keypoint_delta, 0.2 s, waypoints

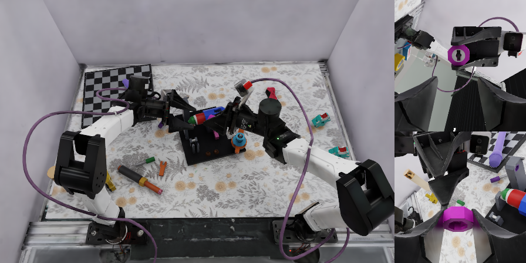R 26 721 476, -89 10 45, 43 53 73, 36. L -35 719 483, 98 18 -3, 17 -85 50, 58. Camera 963, -2 86 51, 100 2 0

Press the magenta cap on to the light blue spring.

R506496502509528513502514491 L486497496500511500497510518
